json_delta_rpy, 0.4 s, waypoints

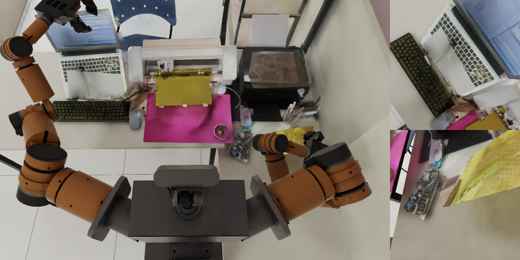R 260 -561 148, 53 27 -80, 61 54 58, 0, tips -102 -87 134, -83 -93 131, -43 -76 101, -37 -90 43, -19 -109 34. L 720 446 520, 5 -25 -97, 99 15 1, 79, tips -96 68 154, -123 149 153, -100 170 151, -37 90 43, -18 109 35. Camera -223 -21 1391, 43 0 -90, -1 -100 -1

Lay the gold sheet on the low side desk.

{"right": {"position": {"x": -24.5, "y": -17.5, "z": -43.5}, "rotation": {"roll": -0.2, "pitch": 0.6, "yaw": 0.2}, "index": {"index_x": -0.5, "index_y": -0.8, "index_z": 0.4}, "middle": {"middle_x": -0.5, "middle_y": -0.7, "middle_z": -0.1}, "ring": {"ring_x": -0.5, "ring_y": -0.3, "ring_z": -0.8}, "little": {"little_x": -0.1, "little_y": -0.1, "little_z": -0.1}}, "left": {"position": {"x": 59.1, "y": 34.4, "z": -11.9}, "rotation": {"roll": 2.0, "pitch": 0.0, "yaw": 1.5}, "grip": 0.52, "thumb": {"thumb_x": -0.3, "thumb_y": 0.5, "thumb_z": -0.4}, "index": {"index_x": -0.4, "index_y": 0.4, "index_z": -0.1}, "middle": {"middle_x": -0.6, "middle_y": 0.7, "middle_z": -0.2}, "ring": {"ring_x": -0.1, "ring_y": 0.0, "ring_z": -0.2}, "little": {"little_x": -0.2, "little_y": 0.2, "little_z": 0.0}}}
